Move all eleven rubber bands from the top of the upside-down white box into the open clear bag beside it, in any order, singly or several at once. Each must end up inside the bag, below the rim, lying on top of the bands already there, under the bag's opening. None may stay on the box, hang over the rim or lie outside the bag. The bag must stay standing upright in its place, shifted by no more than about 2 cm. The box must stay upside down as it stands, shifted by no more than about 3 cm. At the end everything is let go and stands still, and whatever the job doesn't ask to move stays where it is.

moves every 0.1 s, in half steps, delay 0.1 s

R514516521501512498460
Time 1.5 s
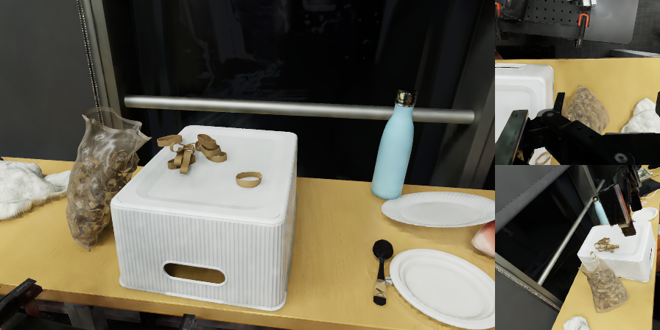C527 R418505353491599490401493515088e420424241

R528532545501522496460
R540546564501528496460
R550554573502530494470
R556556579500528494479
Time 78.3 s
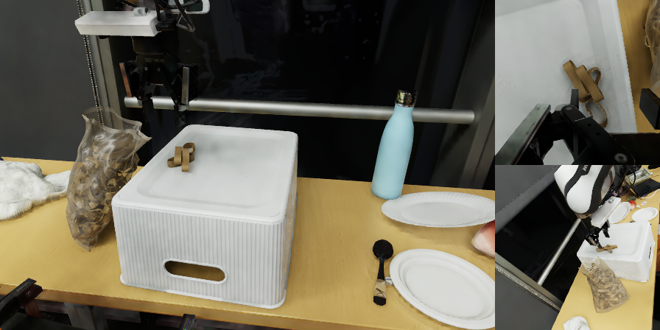C527 R461554394501600496409503541063e434436291

R519518506508488502500
R519518506507488504500
R520518509507488504500
R520518509507490504500
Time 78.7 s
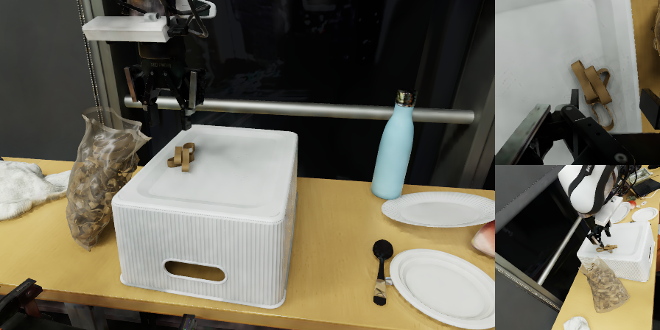C527 R463556392501600497407502537063e434436291

R515516511508492502500
R508514513508494502500
R505512516507494504500
R503512516507494504500
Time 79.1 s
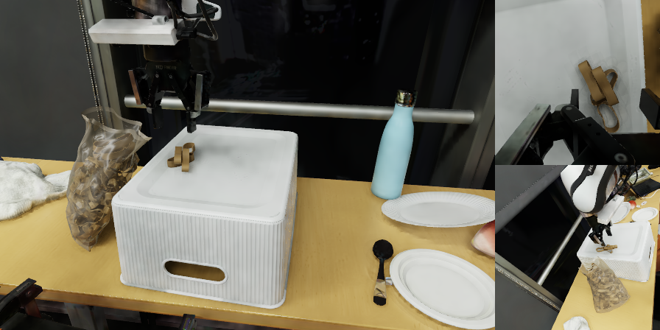C527 R465556392501600497407502536063e435436291

R503510516507496504500
R503510516507496504500
R501510515505498504500
R498510512
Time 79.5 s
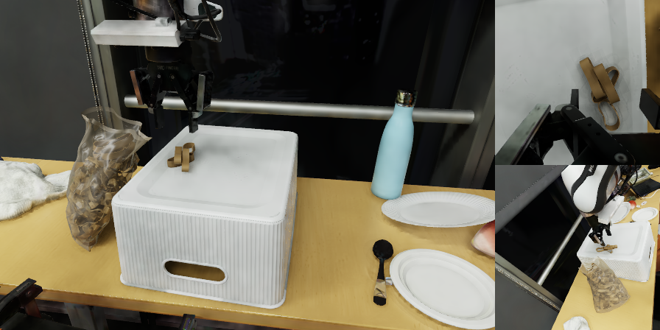C527 R466557393501600499406502535063e435436291

R495508509
R494502506
R496498505
R499496504
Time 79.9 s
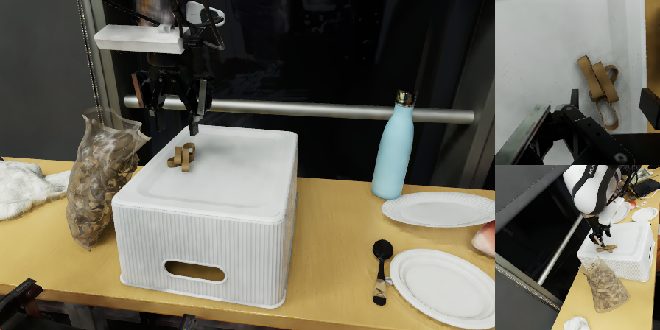C527 R465558393500600500406500534063e436437292

R501496503
R501496503
R501496503
hold
hold
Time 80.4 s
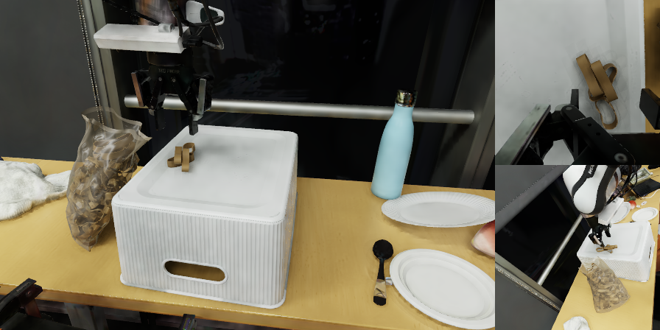C527 R465558394500600500406500534063e436437292

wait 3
R501528498
R503550499
R504564499
R506566502
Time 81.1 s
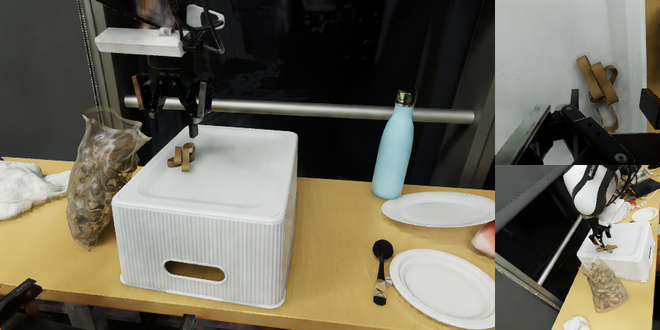C527 R465562394500600499406500534063e436438294

R506550502
R503540503
R501530503
R501526503
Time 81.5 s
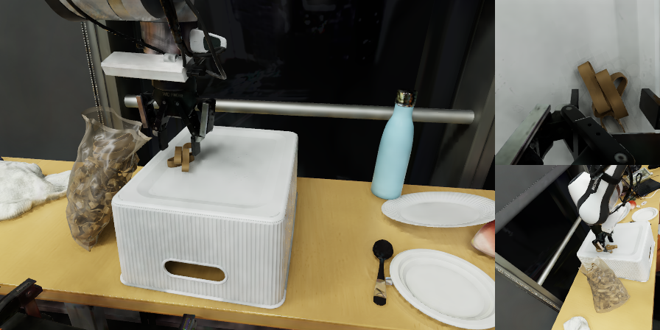C527 R466569394499600498406500535063e437441297

R501524503
R502522501
R502522501
R502524501
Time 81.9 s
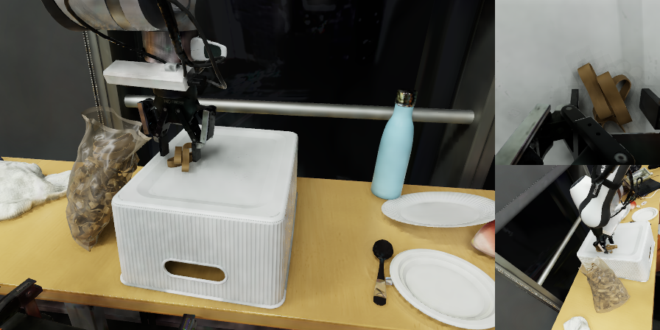C527 R466572394499600498406500535063e438442298

R500522500
R500518500503498499460
R500512500503498499460
R501512498503498499460
